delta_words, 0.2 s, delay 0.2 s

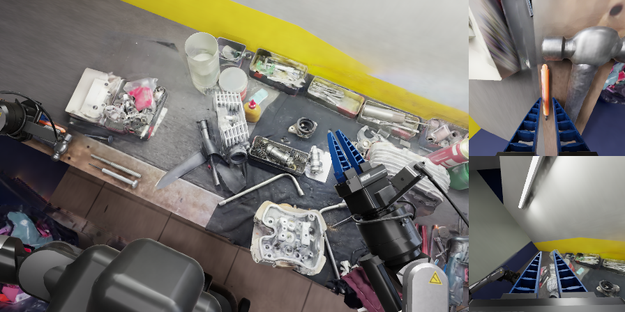R 192 609 212, -42 -8 91, 74 54 39, 23. L -593 985 393, 5 95 30, -40 29 -87, 21. Camera 1004, 0 96 28, 100 0 0

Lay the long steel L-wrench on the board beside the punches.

R right 0 tipaway 0 close 1 L right 2 up 77 away 4 tipaway 4 cw 1 tipright 3 open 1
